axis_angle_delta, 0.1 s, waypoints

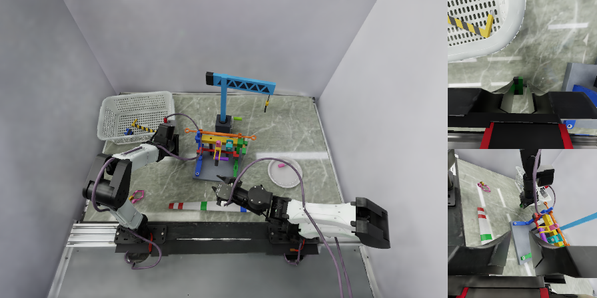R 152 6 189, 49 86 -14, 77 -36 52, 43. L 374 217 38, 62 -2 -78, -3 -100 0, 28. Camera -150 -2 952, 50 -2 -86, 0 -100 2

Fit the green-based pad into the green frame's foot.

right position: -1.8 -1.0 -1.9; rotation: -0.34 -0.75 -0.57 17.9; gripper: 5.0
left position: -1.9 0.1 0.9; rotation: -0.18 0.85 0.50 9.2; gripper: 0.0
